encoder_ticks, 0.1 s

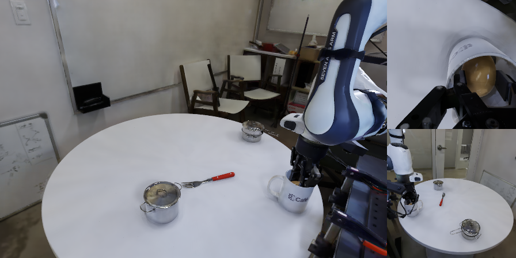R joints -18 30 11 -162 25 194 -73, 309 -65 74, 1 0 -100, -65 76 -1, 42. Camera 245 531 513, 54 -70 -47, -78 -63 5
1843,2389,2172,205,2327,4251,1218,42

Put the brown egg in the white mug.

1843,2389,2172,205,2327,4251,1218,7
